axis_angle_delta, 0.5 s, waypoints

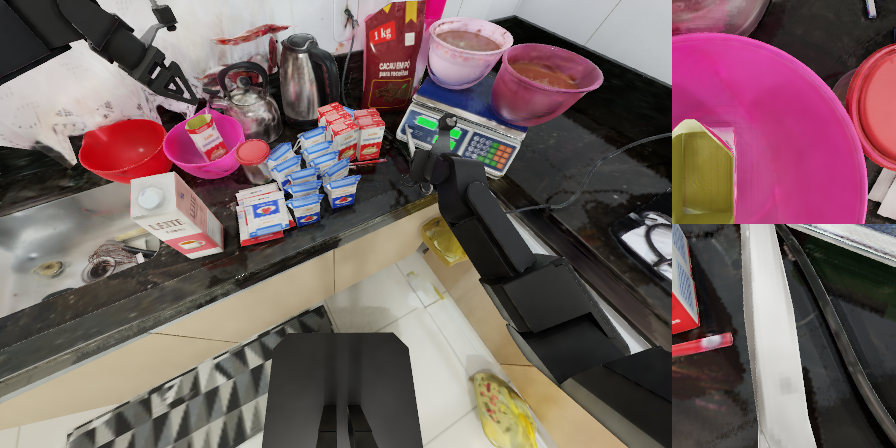R 635 -184 87, 78 11 -61, 1 -99 -15, 26. L 703 347 221, 25 -36 -90, -66 -74 11, 65. Base. Camera 218 25 503, 50 0 -87, -1 -100 0

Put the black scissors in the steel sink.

right position: -1.4 3.6 3.5; rotation: 0.78 -0.45 0.44 28.0; gripper: 0.0
left position: -4.6 -8.8 3.1; rotation: -0.94 -0.32 -0.13 30.4; gripper: 6.6
